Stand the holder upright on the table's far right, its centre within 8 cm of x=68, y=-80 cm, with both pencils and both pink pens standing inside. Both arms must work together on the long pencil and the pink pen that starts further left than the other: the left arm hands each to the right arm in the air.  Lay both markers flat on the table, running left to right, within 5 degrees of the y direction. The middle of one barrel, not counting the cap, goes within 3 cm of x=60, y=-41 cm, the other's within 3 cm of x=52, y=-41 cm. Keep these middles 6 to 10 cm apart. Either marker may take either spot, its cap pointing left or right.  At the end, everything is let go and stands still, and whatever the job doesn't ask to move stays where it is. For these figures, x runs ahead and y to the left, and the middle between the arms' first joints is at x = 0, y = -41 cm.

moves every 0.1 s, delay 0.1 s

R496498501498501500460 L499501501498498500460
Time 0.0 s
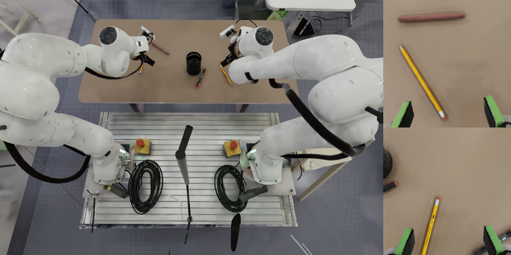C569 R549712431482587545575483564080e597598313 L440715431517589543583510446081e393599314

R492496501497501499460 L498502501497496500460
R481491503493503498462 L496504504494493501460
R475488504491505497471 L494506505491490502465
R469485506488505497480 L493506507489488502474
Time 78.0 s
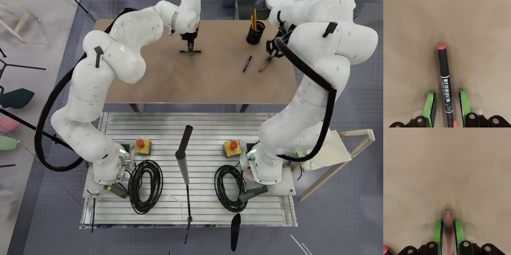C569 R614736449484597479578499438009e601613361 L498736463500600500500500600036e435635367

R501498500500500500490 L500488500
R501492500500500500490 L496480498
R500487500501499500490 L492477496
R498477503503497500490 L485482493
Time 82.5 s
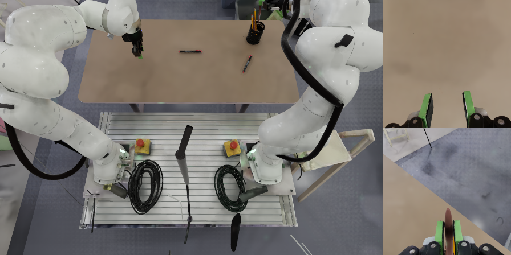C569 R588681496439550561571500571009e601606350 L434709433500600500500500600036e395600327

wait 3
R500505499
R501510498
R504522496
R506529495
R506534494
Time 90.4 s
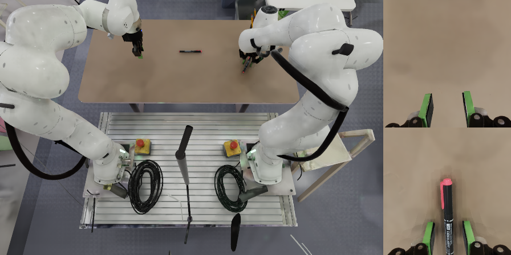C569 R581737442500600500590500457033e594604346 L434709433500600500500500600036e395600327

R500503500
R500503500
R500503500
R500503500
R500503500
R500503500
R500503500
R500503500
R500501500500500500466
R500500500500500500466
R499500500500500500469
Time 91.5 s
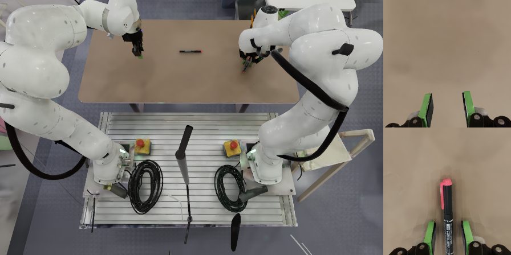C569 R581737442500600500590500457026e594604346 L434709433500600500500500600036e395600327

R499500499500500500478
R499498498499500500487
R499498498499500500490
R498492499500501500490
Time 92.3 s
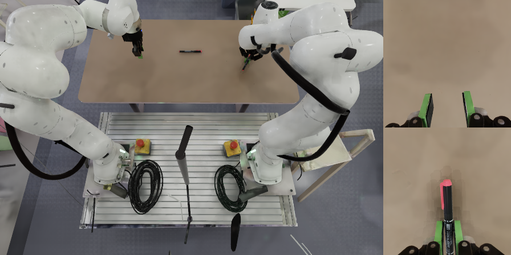C569 R577731442500600501587500451010e594603343 L434709433500600500500500600036e395600327

R466495499499513500490
R472498501499510500490
R473500502500510500490
R470499502500512500490
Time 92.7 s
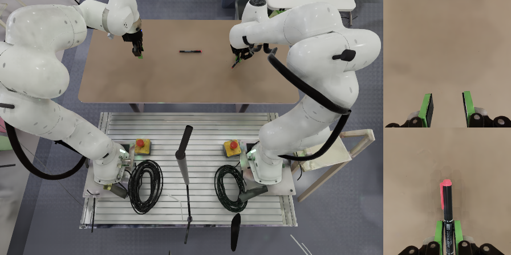C569 R565729442500600500579500439010e591603343 L434709433500600500500500600036e395600327

R469500500500511499490
R469500501500511499490
R470499502500513500490
R470499501499511500490
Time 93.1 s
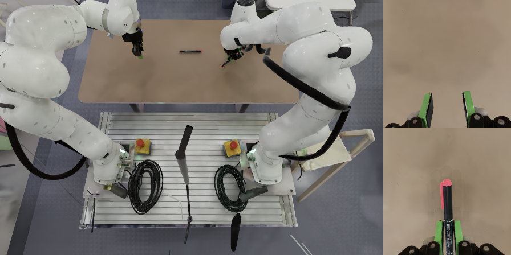C569 R553729442500600500567500426010e589604345 L434709433500600500500500600036e395600327

R469499500499511500490
R469499502500513500490
R470500501500511499490
R469500501499510499490
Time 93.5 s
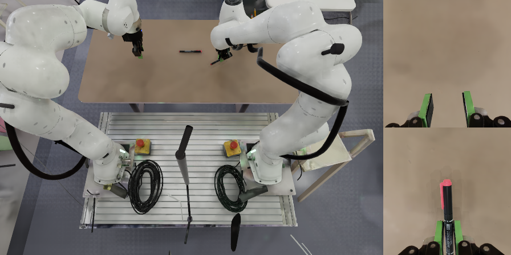C569 R537729442500600500551500414010e585607349 L434709433500600500500500600036e395600327

R468499502500512500490
R470499502500511500490
R470500500500511499490
R469500502500513499490
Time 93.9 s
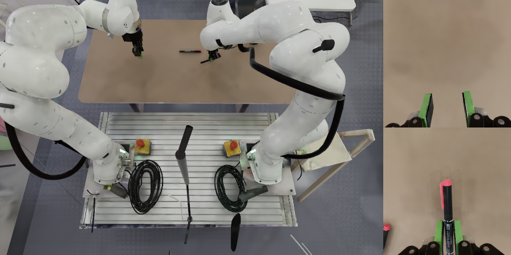C569 R526729442500600500538500407010e581609351 L434709433500600500500500600036e395600327

R470500502500511500490
R469500501499511500490
R470499502499513500490
R469498501500511500490
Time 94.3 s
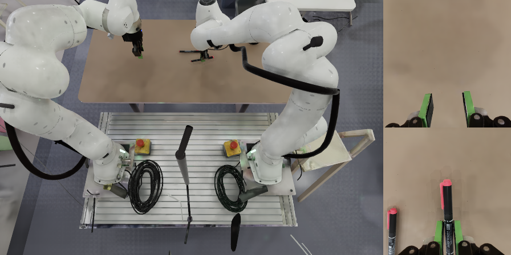C569 R514729443500600500520500402010e576612355 L434709433500600500500500600036e395600327

R473503501500509500490
R481505502500509499490
R482506502500507499490
R485503501500505499490
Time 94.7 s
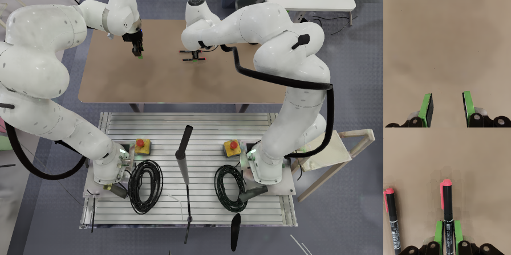C569 R503730443500600500507500400010e571615358 L434709433500600500500500600036e395600327

R491504500500503500490
R496506501500502500490
R496508501
R495506501500502500490
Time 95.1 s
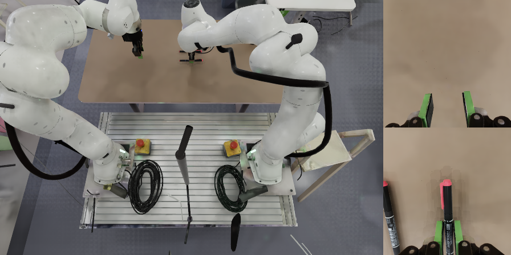C569 R499733443500600500502500400010e569618359 L434709433500600500500500600036e395600327

R496504501
R498505501
R499507500
R499504500
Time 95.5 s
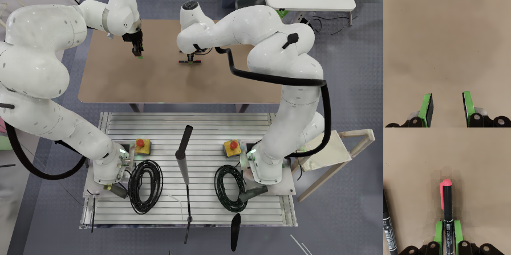C569 R498735443500600499501499400010e568619360 L434709433500600500500500600036e395600327

R499502500
R500500500
hold
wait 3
R500499500500500500526
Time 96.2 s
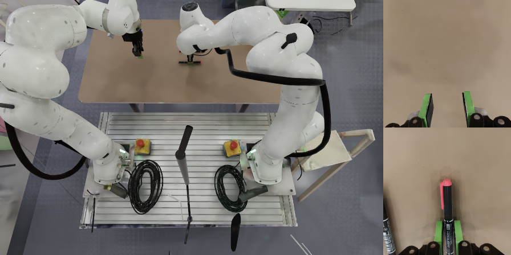C569 R498736443500600499501499400010e567619360 L434709433500600500500500600036e395600327

R500497500500500500526
R500497500500500500525
R501498500500500500516
R501493499500500500508
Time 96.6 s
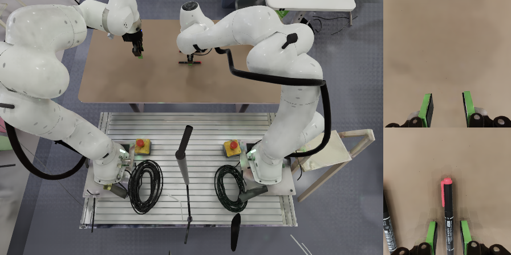C569 R498735443500600500501500400031e568619360 L434709433500600500500500600036e395600327

R501486499
R504473496
R507466493
R513463488
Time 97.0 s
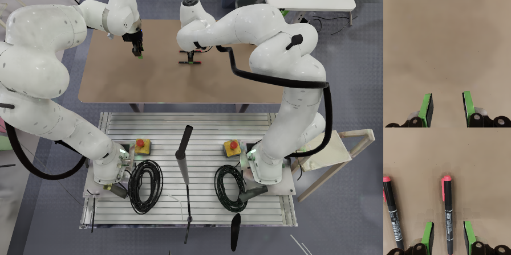C569 R499726442500600500500500400036e570615356 L434709433500600500500500600036e395600327

R517464486
R518468485
R517471486
R512481490
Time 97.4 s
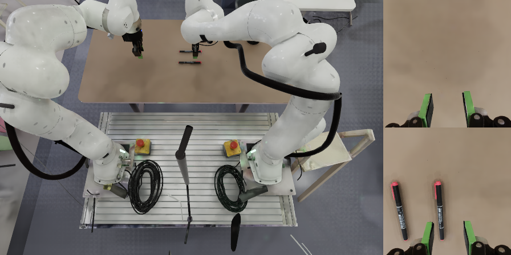C569 R506712437500600500500500400036e576609348 L434709433500600500500500600036e395600327

R508488494
R502496497
hold
hold
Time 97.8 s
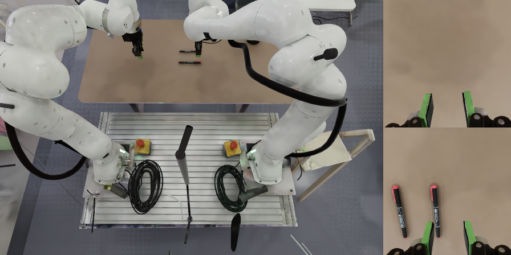C569 R508708436500600500500500400036e578606345 L434709433500600500500500600036e395600327

hold
hold
hold
hold
hold
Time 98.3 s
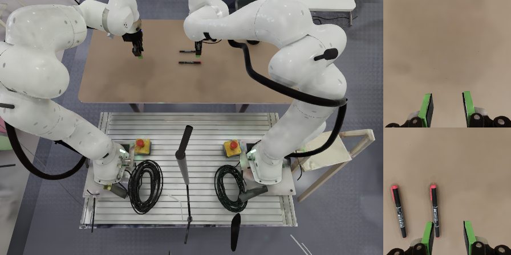C569 R508708435500600500501500400036e578606345 L434709433500600500500500600036e395600327

hold
hold
hold
hold
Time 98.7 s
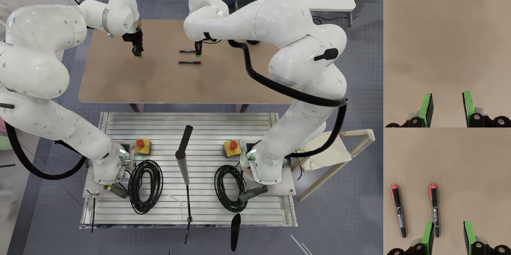C569 R508708435500600500501500400036e578606345 L434709433500600500500500600036e395600327

hold
hold
hold
hold
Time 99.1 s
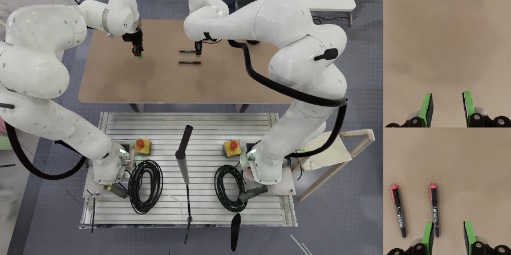C569 R508708435500600500501500400036e578606345 L434709433500600500500500600036e395600327

done
